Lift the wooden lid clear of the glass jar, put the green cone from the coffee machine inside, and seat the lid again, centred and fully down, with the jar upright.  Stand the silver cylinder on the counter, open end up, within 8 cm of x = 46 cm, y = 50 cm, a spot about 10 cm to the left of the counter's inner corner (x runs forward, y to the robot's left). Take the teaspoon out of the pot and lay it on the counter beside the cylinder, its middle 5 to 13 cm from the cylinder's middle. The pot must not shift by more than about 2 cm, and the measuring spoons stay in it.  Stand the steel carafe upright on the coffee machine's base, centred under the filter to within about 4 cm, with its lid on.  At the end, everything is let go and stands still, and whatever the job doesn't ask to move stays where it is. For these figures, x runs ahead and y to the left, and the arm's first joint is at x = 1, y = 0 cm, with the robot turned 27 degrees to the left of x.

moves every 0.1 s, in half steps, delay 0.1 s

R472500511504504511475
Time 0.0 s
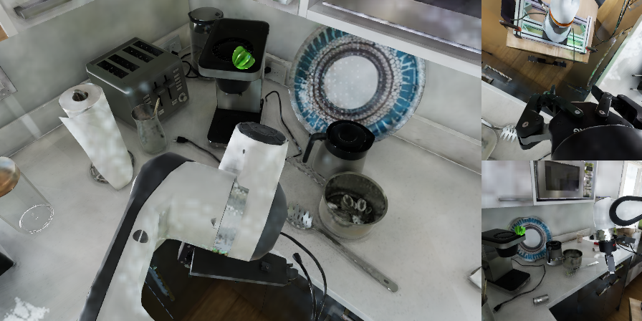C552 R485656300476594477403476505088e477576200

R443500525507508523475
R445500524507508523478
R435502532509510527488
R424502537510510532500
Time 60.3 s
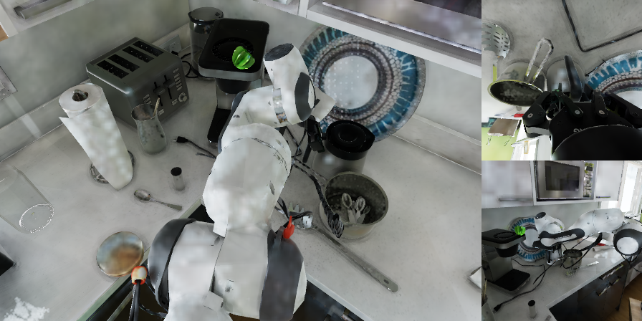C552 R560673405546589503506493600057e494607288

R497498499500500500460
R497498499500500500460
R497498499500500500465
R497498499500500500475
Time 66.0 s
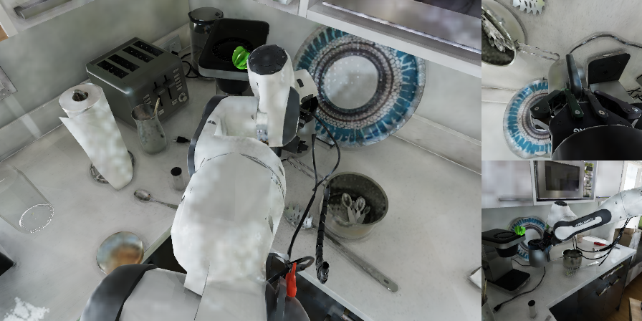C552 R528656404519589542408500540024e489583262

R472490490509466503490
R479486494510476505490
R482484497512480505490
R482484497512480505490
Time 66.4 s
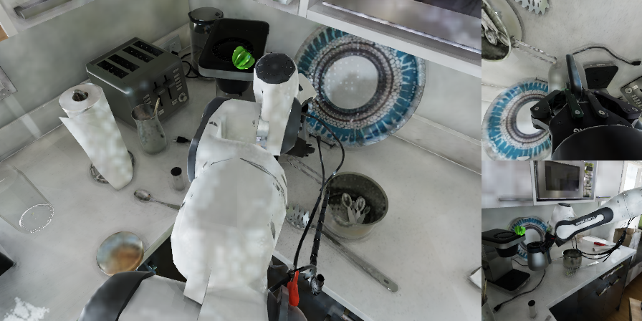C552 R525658402513589543404500528024e489582260

R480484498511478503490
R480484496511478503490
R483482499511482503490
R488478502512488505490
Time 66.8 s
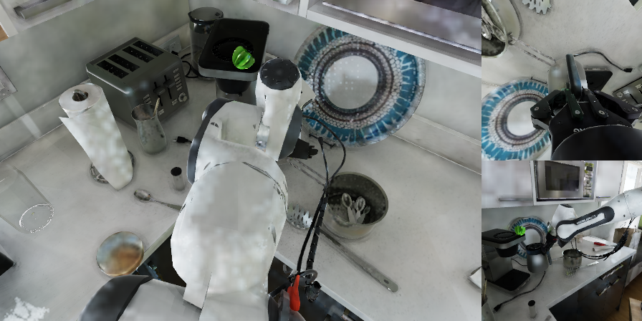C552 R523659400508589545402500518024e489581259

R491476505512494505490
R496474506512496505490
R496474508512498505490
R496474508512498505490
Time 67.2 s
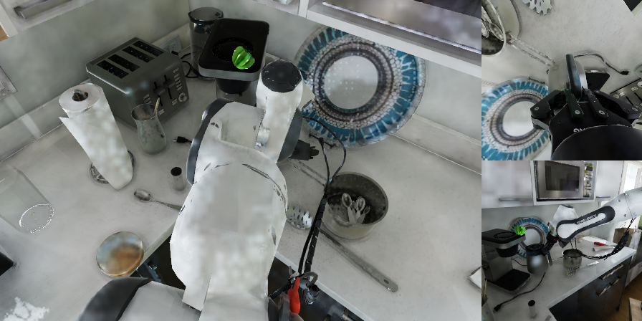C552 R522659400506589545401499516024e489581258

R496474508512498505490
R496478506509498503490
R497484503
R498492501
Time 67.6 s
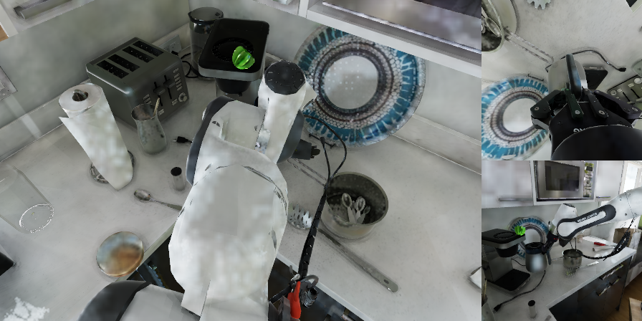C552 R522657401505587548401497515024e489580257

hold
hold
R501504502
hold
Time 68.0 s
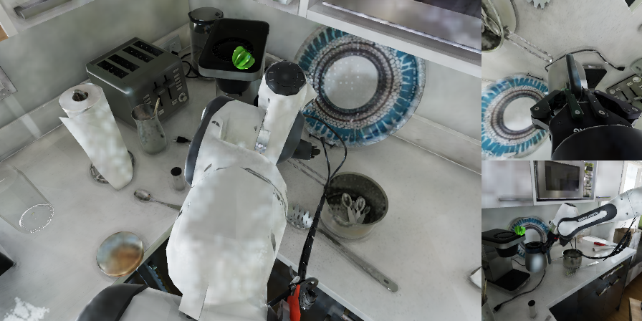C552 R522656401504587549401497514024e488580257

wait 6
R474504492500502500490
R447508479500504500490
R422512466500508500490
R406512455500510500490
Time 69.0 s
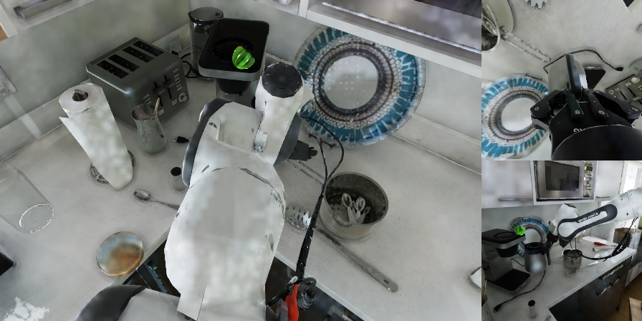C552 R517657400504587550401496514023e487579255

R420508454499510498490
R423506457499510498490
R424506461499510496490
R442504470499508496490
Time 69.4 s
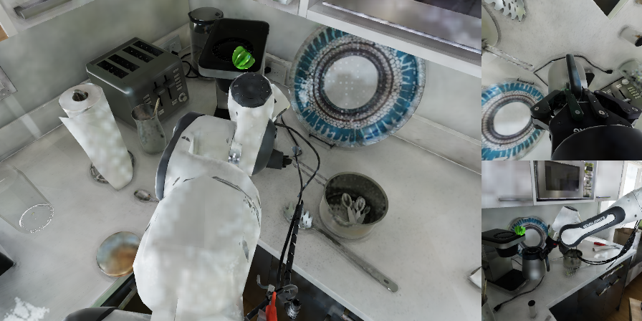C552 R504659396504587550401495516023e483578252

R435506481499508496490
R429506489499506496490
R446504494501506496490
R442506508501506496490
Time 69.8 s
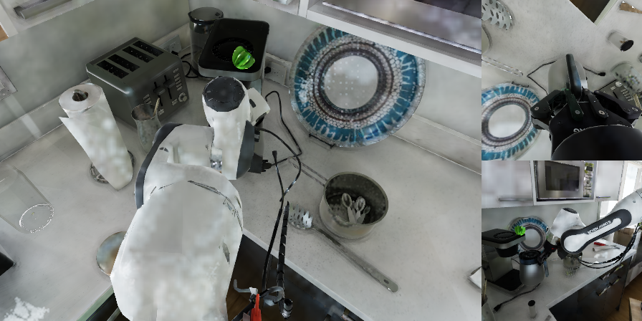C552 R493660395504587549402495517023e481577250

R441508519501506496490
R462510546501506496490
R481512571
R503510594
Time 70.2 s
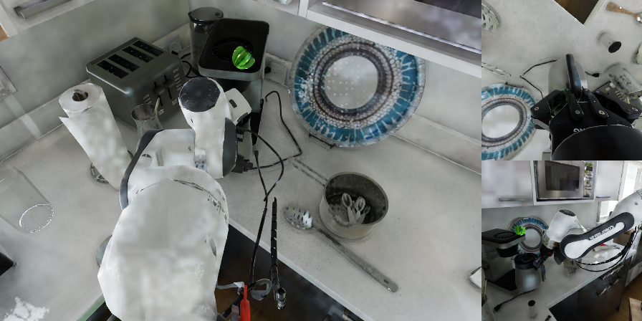C552 R485661398505587549402496517023e481578253

R518510608
R524508612499506498490
R526508605497506497490
R521504586497506497490
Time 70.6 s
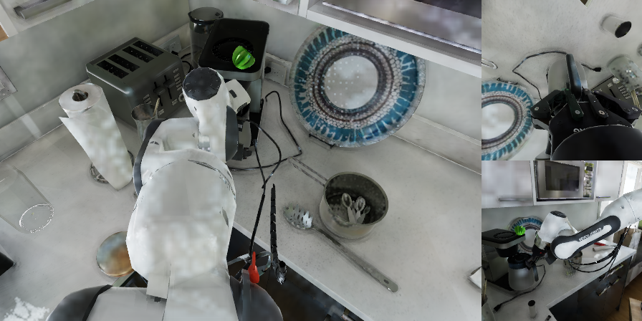C552 R486662410504586551402494517024e483582262

R518502576496506495490
R516502562496504495490
R513502555496504493490
R513504548496504493490
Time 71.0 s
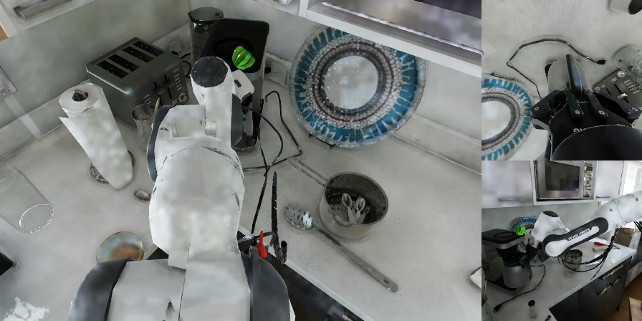C552 R488662419503586551402493518024e485587270

R512504542496504493490
R512504536496504493490
R511506534496504493490
R512508532496504493490
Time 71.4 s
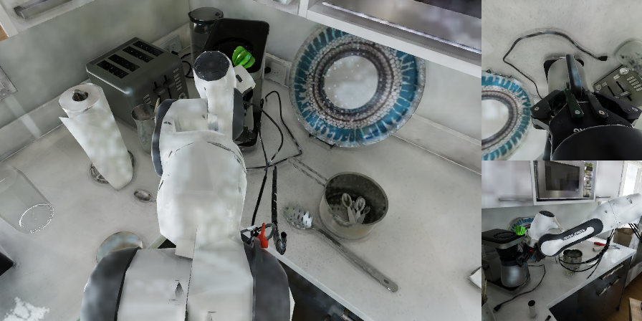C552 R488662423503586551402493518024e485590273

R512508530494504494490
R511508528494504494490
R511508522495504491490
R510508518495504491490
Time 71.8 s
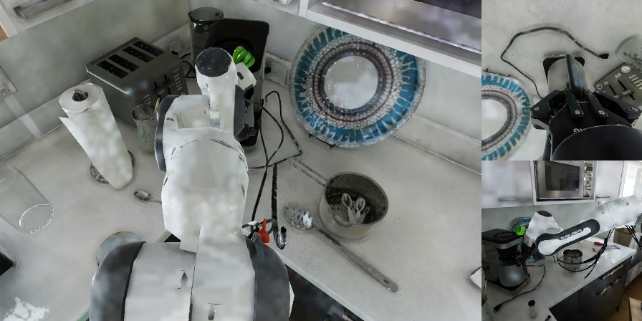C552 R489663426503586551402493518024e486591276

R508506512495504491490
R507506510496504493490
R509506508496504493490
R509506508496504493490
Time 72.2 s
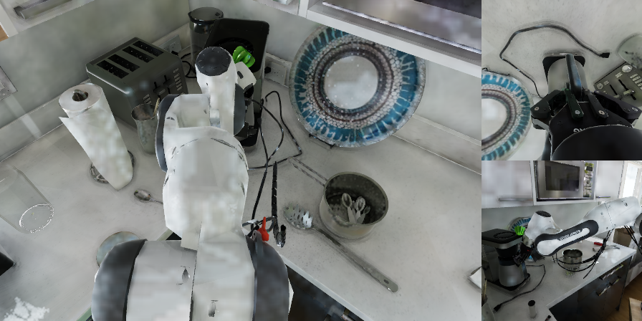C552 R489663426504586551402494518024e486592277

R506506506496504495490
R504504505
R501502504
hold
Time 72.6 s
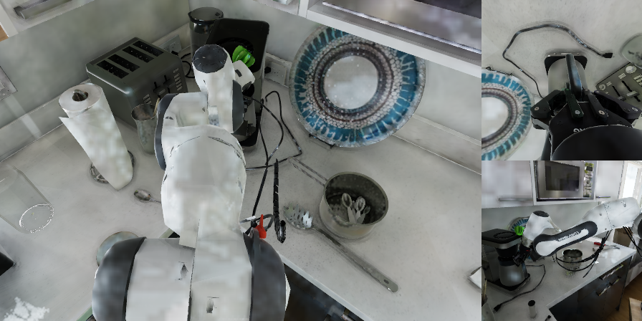C552 R489663427506587549402496519024e485593278

hold
hold
hold
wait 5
R501502497500500500540
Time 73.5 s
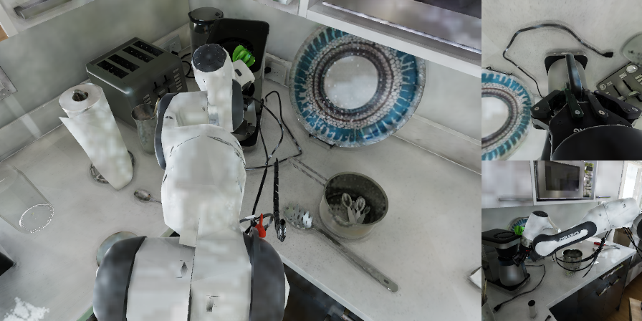C552 R490663428507587549402496520024e485593278

R501502497500500500540
R501502497500500500540
R499510492498500501532
R493504465496500499523
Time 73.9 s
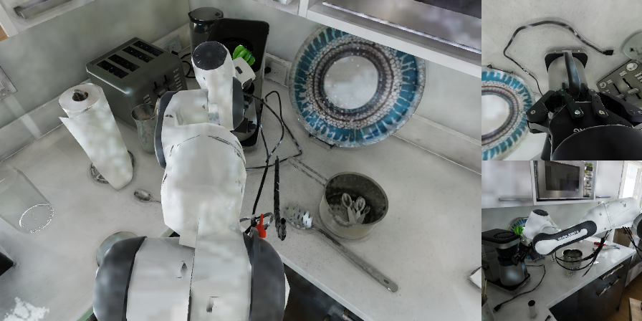C552 R490661428507586550402496520053e485593277

R486492437496500499514
R487492435
R484466411501504497500
R481444395506508498500
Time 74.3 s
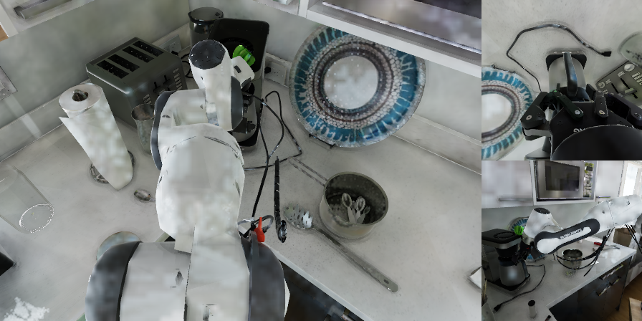C552 R489658425508586551402497520067e484590274

R480420387513514494500
R483404383518520490500
R489394394522522489500
R493392406522524491500
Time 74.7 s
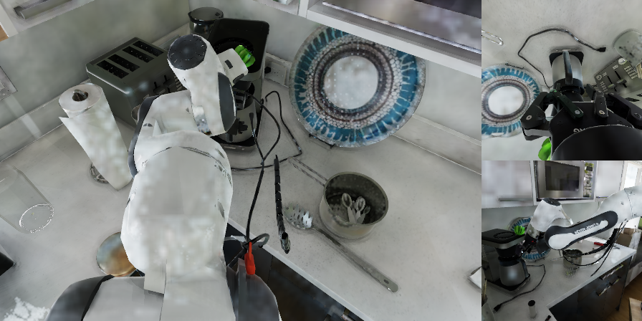C552 R487640414516579559404499528067e481581260

R506392435522524491500
R515392462522522491500
R527400493518520492500
R535404516517520493500
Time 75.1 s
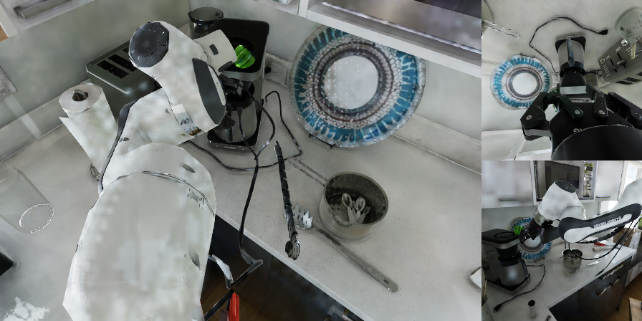C552 R489619409527569567408499538067e479576249

R536414533513518494500
R532424540509516495500
R517460534503510497500
R507492527497506499500
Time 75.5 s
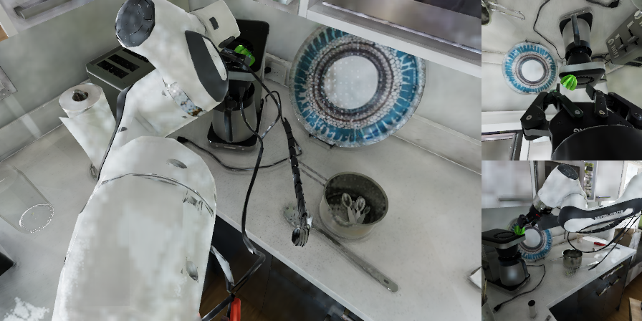C552 R495603412535561571411499545067e479576249

R500516519496504499500
R496524514494502500500
R496524508494502500500
R496522506494502500500
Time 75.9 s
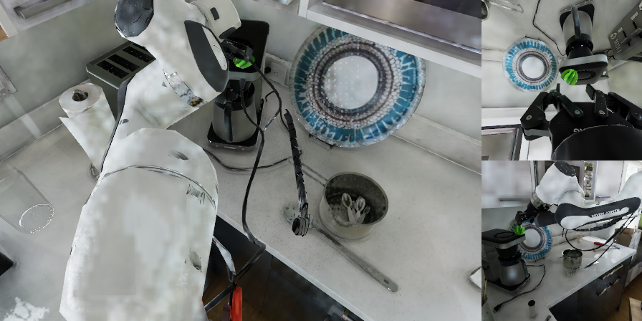C552 R495603414536561571411499546067e479577251

R497518503
R497512503
R500506500
hold
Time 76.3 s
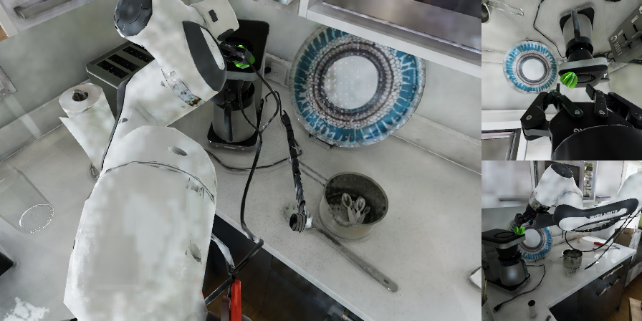C552 R495605415536563569411500547067e479578253

hold
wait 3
R515510520500500500508
R527518539500500500508
R526518542500500500505
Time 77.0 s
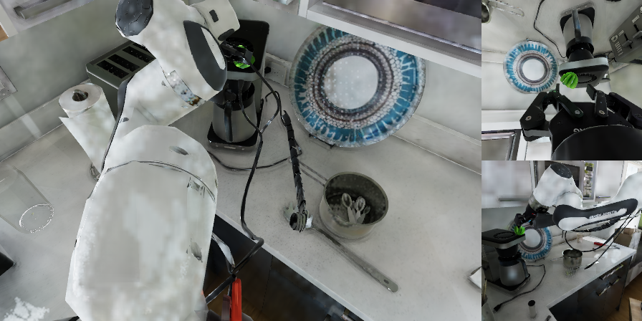C552 R496606416537563569412500547075e479578254

R526524548
R522524548
R519520546
R518516543
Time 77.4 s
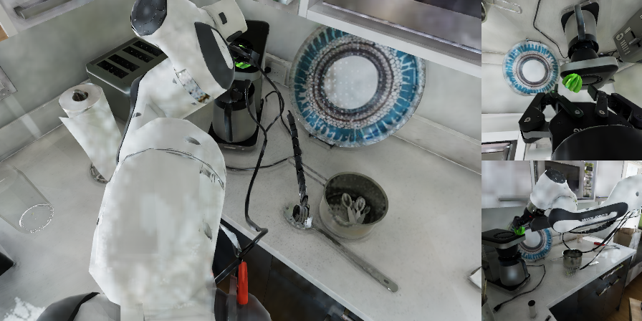C552 R499610420537564567413500549074e480580259

R515512539
R512506532504494499500
R509504529504494499500
R510504526504494499500
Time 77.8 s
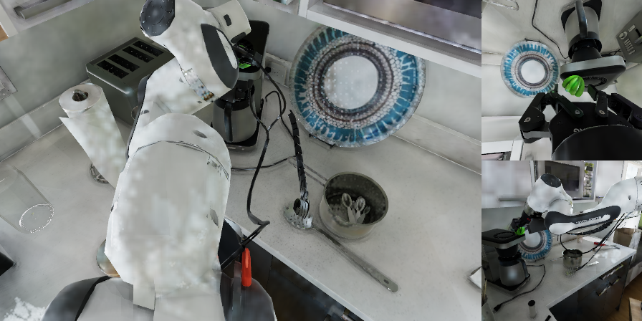C552 R501612424538564567413500549074e481582263

R510506526504494499500
R510506526504494499500
R510506524504494499500
R507502521504494499500
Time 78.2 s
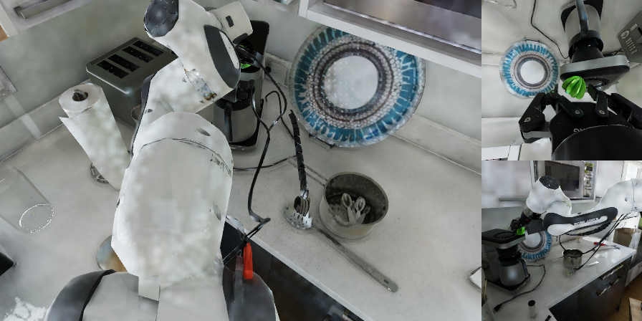C552 R502614426538564567413500549074e481584265

R506498517504494499500
R505494515504494499500
R504494513504492499500
R504494513504492499500
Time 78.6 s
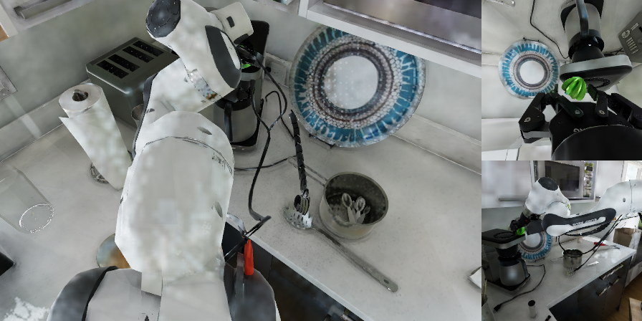C552 R502614427537564567413499549074e481584266

R505498509502494499500
R504500505
hold
R496500501
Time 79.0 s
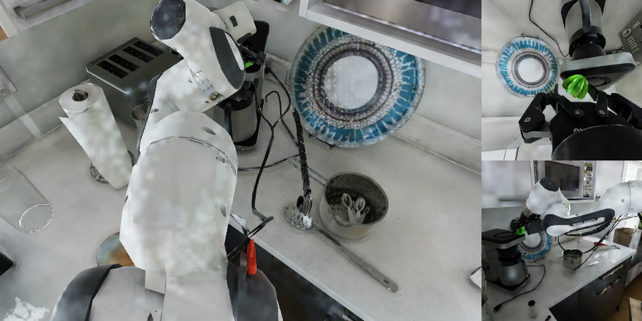C552 R504614428537563569412500547074e482584266

R494500500
R494502500
R496502499
hold
